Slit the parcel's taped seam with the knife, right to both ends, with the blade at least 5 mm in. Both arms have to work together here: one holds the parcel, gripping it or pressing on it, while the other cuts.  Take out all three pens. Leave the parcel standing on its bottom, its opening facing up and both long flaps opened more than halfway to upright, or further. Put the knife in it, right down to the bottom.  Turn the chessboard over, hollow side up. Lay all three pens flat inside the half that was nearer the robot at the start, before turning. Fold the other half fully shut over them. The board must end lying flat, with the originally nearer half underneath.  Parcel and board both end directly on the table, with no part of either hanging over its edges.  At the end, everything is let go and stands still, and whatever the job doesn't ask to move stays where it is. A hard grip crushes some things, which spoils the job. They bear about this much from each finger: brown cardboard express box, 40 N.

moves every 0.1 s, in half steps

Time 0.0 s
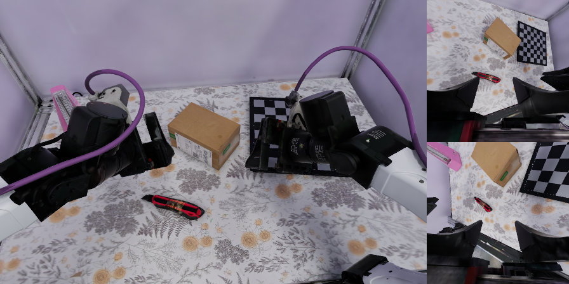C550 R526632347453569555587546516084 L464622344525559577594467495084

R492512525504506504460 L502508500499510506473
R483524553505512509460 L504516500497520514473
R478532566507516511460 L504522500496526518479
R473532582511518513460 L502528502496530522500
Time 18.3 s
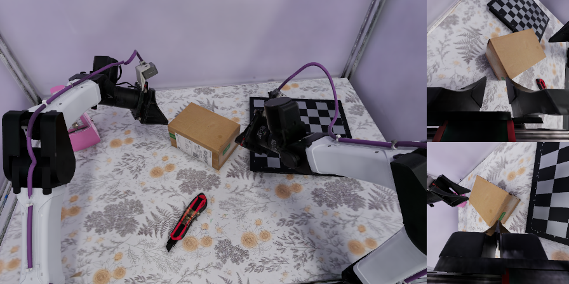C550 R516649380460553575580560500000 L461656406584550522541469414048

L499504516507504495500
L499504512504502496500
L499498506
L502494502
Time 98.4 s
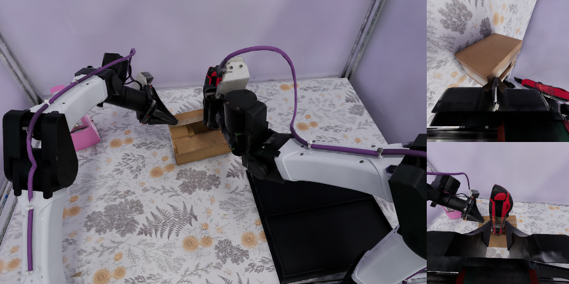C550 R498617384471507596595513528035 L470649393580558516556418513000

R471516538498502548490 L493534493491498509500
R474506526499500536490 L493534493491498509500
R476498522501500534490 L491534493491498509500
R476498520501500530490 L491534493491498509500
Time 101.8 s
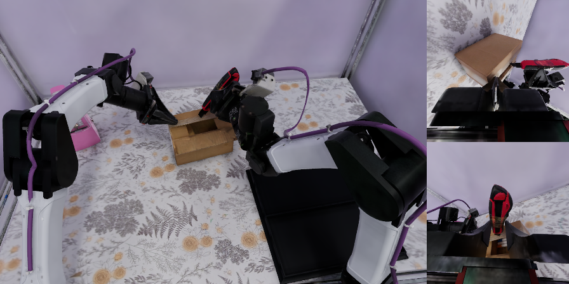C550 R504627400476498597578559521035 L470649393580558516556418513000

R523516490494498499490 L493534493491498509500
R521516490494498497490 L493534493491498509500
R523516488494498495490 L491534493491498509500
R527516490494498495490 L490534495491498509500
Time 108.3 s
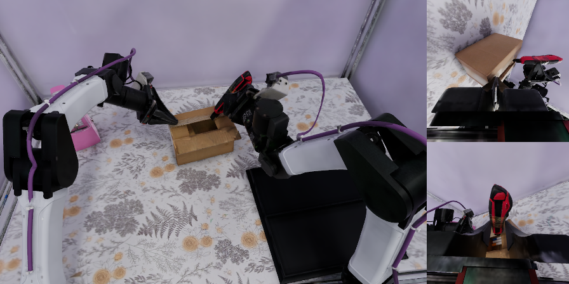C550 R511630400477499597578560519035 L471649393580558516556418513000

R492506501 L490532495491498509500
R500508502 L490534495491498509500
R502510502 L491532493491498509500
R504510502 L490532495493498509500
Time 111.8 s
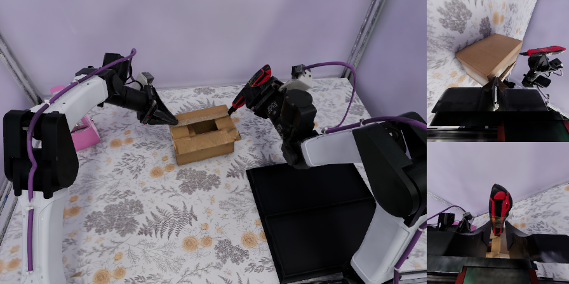C550 R525629405472500596573564522035 L471649393580558516556418513000

R518506502500506496490 L490532495493498509500
R512510503498506498490 L490534495493498509500
R490502499 L492532495493498509500
R478496496502494504490 L492532495493498509500
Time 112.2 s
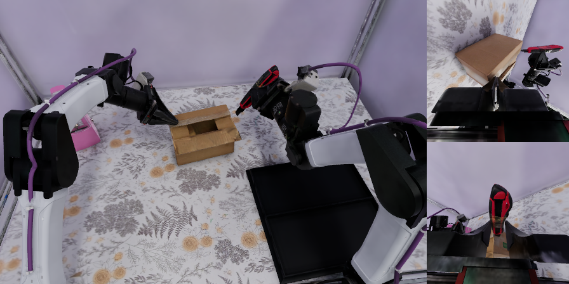C550 R530631406477501597577562517035 L471649393580558516556418513000

R480494498502494504490 L490532495493498509500
R482494498502494504490 L490534495491498509500
R482496498502496504490 L490532495493498509500
R486496499 L492532495493498509500
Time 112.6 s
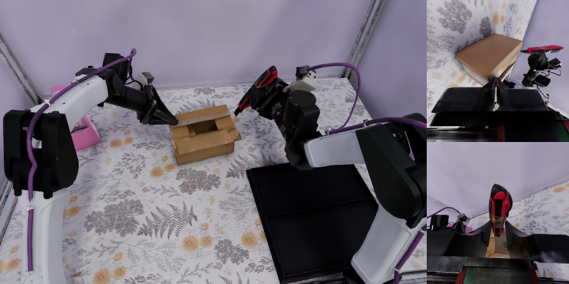C550 R529631405476501597576562518035 L471649393580558516556418513000

R492496501 L490532495493498509500
R498496504 L490532495493498509500
R500496504 L490532495493498509500
R500496504 L490532495493498509500
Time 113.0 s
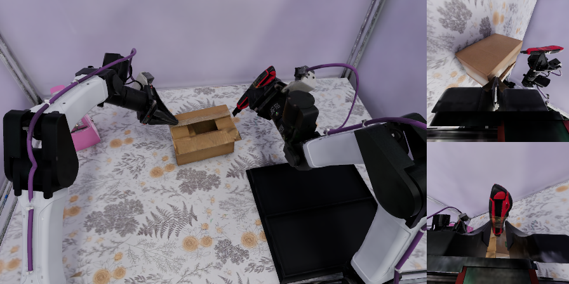C550 R528631405475501597576563518035 L471649393580558516556418513000

R502496504 L490534495493498509500
R502494504 L490532495493498509500
R502494504 L490532495493498509500
R500496502 L490532495493498509500
L490532495493498509500
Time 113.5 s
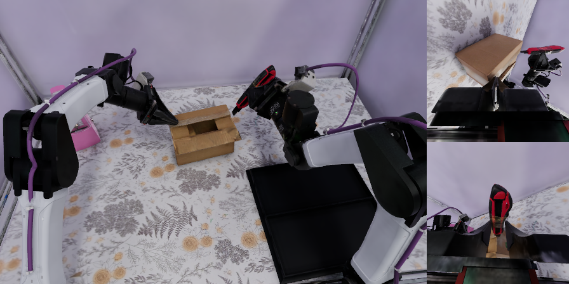C550 R528630406475500597575563519035 L471649393580558516556418513000

L493534493493498509500
L492534495493498509500
L490534495493498509500
R512488499503500486490 L492510495493498507500
R524476496506500472490 L494486497496498504500
R535464495510500459490 L498464500498500502500
R545450492512500451490 L500442502502500500500
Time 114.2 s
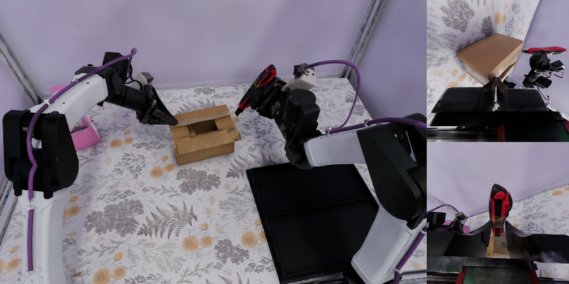C550 R530629406475501597581555520035 L470649393578561516559421516000

R537450493512500461490 L504444502
R523466494508500473490 L508448503505504492500
R511490493501500484490 L510454503507504489500
R509504493497500488490 L510458501507504489500
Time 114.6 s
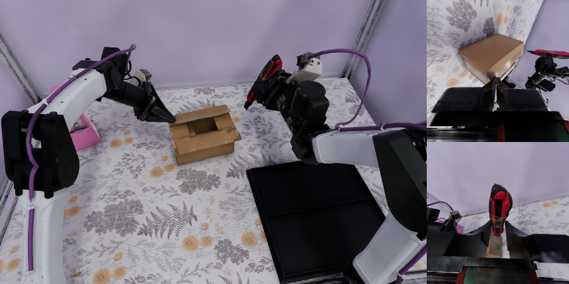C550 R533623406476498597586545522035 L469647393576563516561423517000

R507504493497500492490 L512460501507506489500
R507500493499500494490 L512462501507506489500
R507496495 L512462501507504489500
R507494495 L512466501505504488500
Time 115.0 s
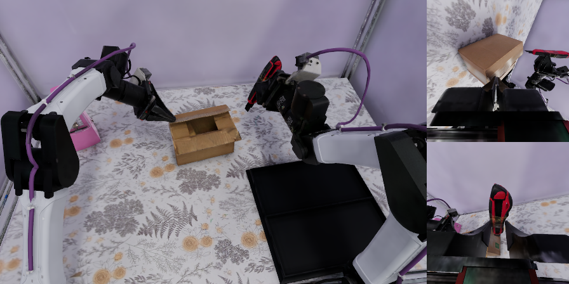C550 R533624405476500597588543522035 L469646393576563516561422516000

R504496496 L510470501505504488500
R504502498 L510472503505504490500
R502508498 L506476503505502492500
R502508498 L504484502
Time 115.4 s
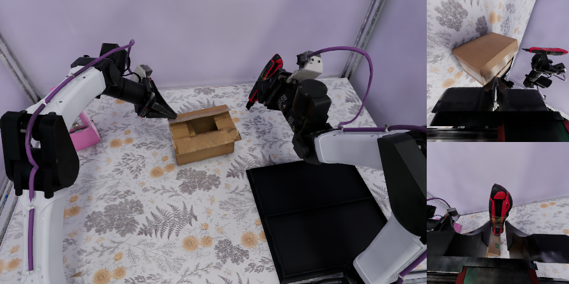C550 R533622405476499597588543522035 L471643393579559516558419514000

R502508498 L500494500
R500508498 L500498502
R500508498
R500504500
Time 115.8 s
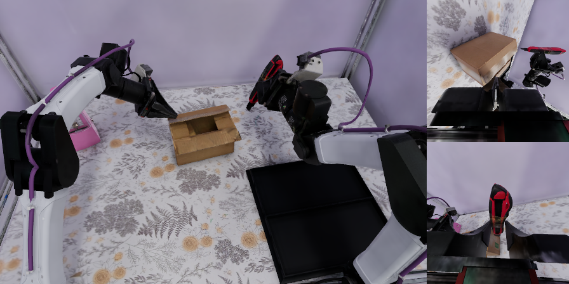C550 R533623405476500597588542522035 L471642393580558516557419514000

hold
hold
hold
hold
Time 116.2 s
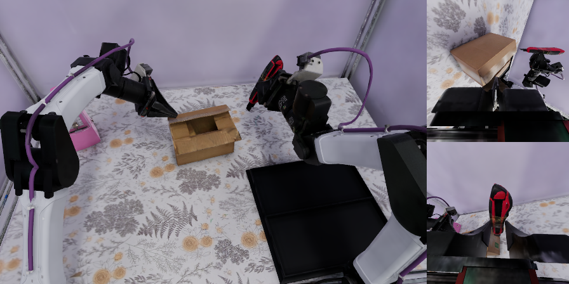C550 R533623405476500597588542522035 L471642393580558516557419513000

hold
R522492484494502495490 L498480498506504505540
R545482466487506489490 L498458498514510505540
R565474450481510484490 L498434498521516508540
R554472457487508485490 L498442500522514506533
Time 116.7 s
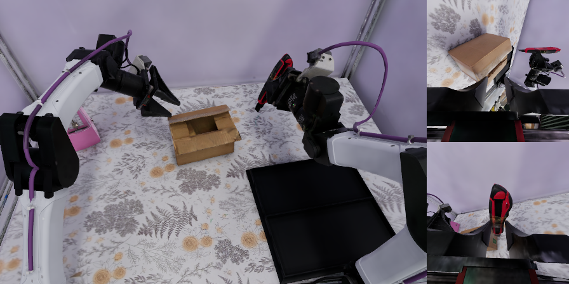C550 R539620401478504598589541518035 L471637394580558517557418508042

R552486455482508482490 L502478496517516512529
R554512455474510480490 L507522489511514517519
R565518448466512477490 L511530491514516521500
R552508456476508482490 L508528497514512519500
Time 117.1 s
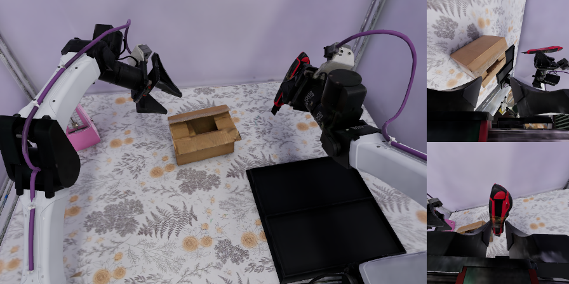C550 R548615393485513598593536510035 L471632394578559519561421496070

R554496457478508480490 L512524499516514522500
R556490457476508480490 L510520501520514522500
R565484452474510478490 L510518503524514524500
R552478460482508482490 L508520503520512520500
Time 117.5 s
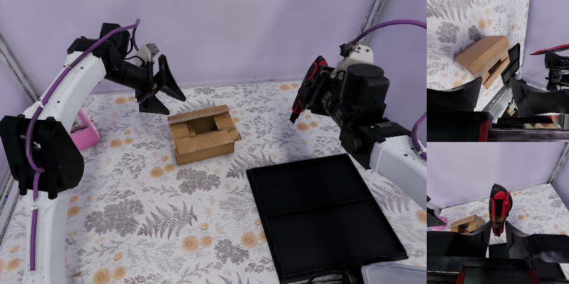C550 R556614387491523597595530502035 L472633393575563519565426487070

R552478456482508482490 L508518503522512522500
R554484455478508480490 L508512505524514522500
R567484448474510478490 L507510507528514525500
R552480456480506482490 L508504505524512520500
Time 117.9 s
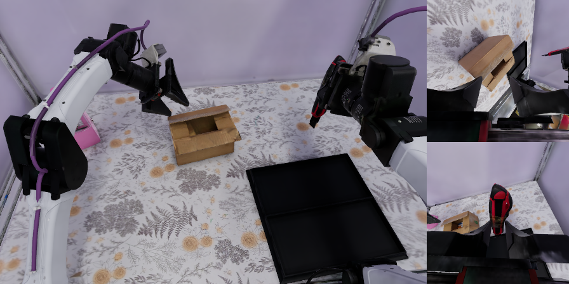C550 R565610381498531595597522495035 L474635393571567520570432477070

R550480452480506482490 L508500505526514520500
R553484451478506482490 L507496507528514521500
R563482443474508480490 L507494507532516523500
R550482454480506482490 L505490507528512519500
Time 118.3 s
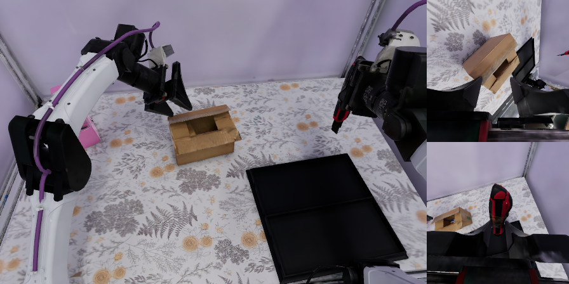C550 R576605373507539592598514487035 L476638393567571521574441466070

R548480452480506482490 L505486507530512519500
R551484448476504482490 L505484507532512519500
R565480444474508480490 L505484509534514521500
R552480455479506484490 L507484509530512519500
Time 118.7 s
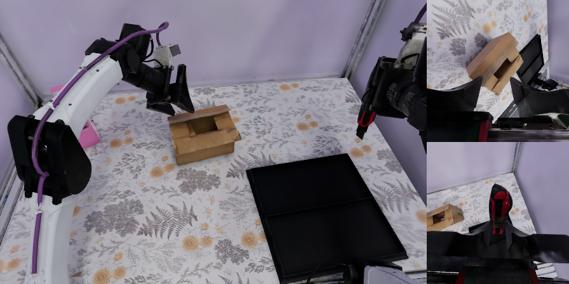C550 R585600366515546588598505480035 L477638393563574525575450457070

R525492470485500489490 L509484509534516523500
R503506486486496495490 L509486509540518528500
R497508494490494497490 L511486509545522532500
R498500500496496498490 L513482509549524535500
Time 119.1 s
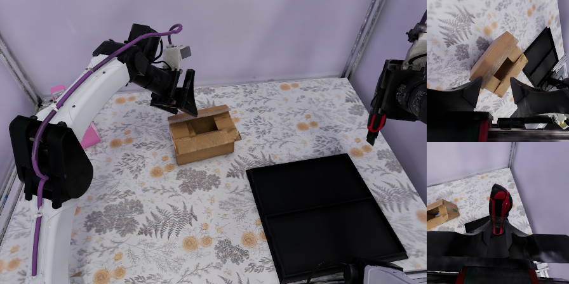C550 R587601363517550585598501480035 L479638393558576528575462446070

R500494502 L513476513551524535500
R502492504 L511474517553524535500
R502492504 L508474519553522537500
R502494504 L508474519553522537500
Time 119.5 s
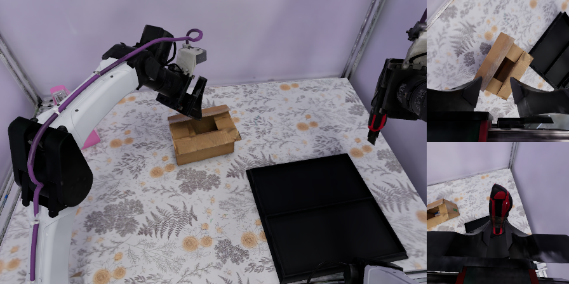C550 R587600363516550585598500481035 L482638393550578536570487430070

L510472519553522537500
R500504502 L510470519553522537500
L508466521553522535500
L508464521553520535500
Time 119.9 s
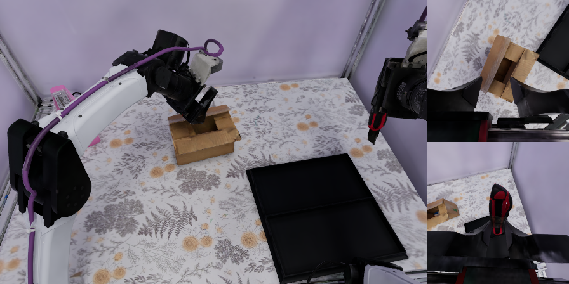C550 R587600363516550585598500482035 L485637392544578545561511421070

L508462521553520535500
L508460521553520535500
L508458521549518533500
L508458521547516530500
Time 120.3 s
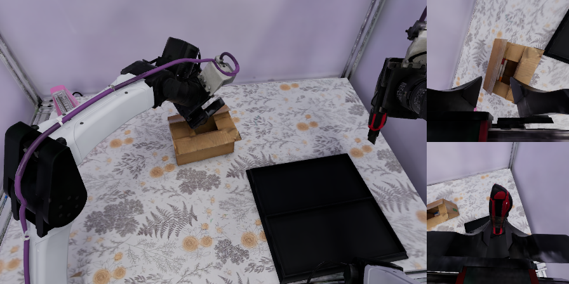C550 R587600363516550585598500482035 L487635392538575554548534419070

L506464521546514528500
L506472521546514528500
L502494524536510521500
L499512532529504513500
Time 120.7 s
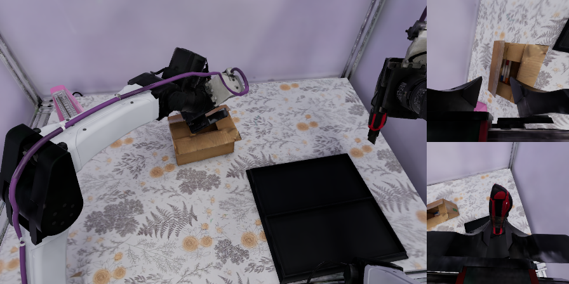C550 R587600363516550585598500482035 L489637393535571560536549421070

L495526536522500506500
L495536536516498503500
L499520530514498501500
L499508528512498501500
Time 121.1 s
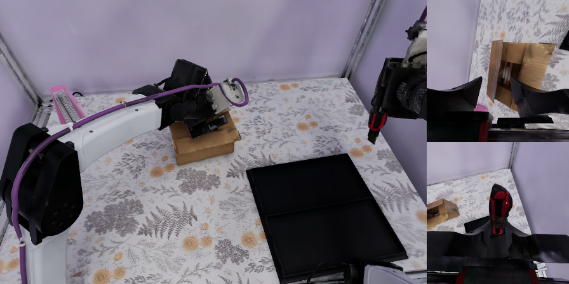C550 R587600363516550585598500482035 L489641394536569563534553422070

L493508537510496503500
L486514547508496505500
L481518557506496505500
L482516565506496505500
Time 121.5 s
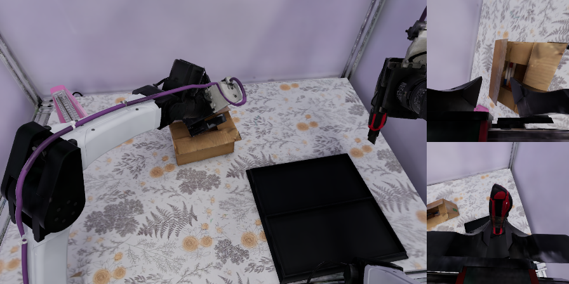C550 R587600363516550585598500482035 L487643398535568564535554424070

L486500561506496503500
L493486552506498503500
L496478540
L495478532
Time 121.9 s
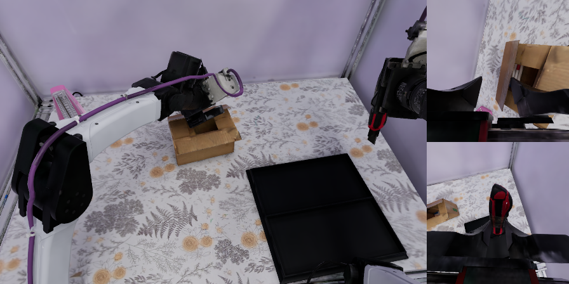C550 R587600363516550585598500482035 L486641403535567566536556425070

L493486532
L489494533
L487502537
L486506539
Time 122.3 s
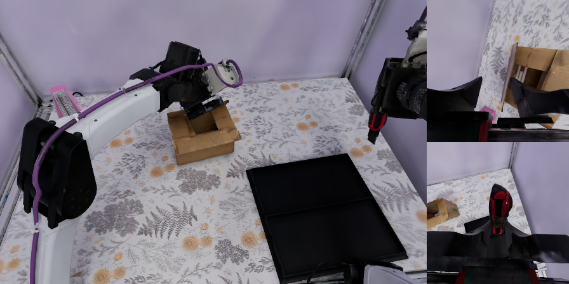C550 R587600363516550585598500482035 L486636407535566567536556426070

L484510539
L484512539
L487514531
L490514523
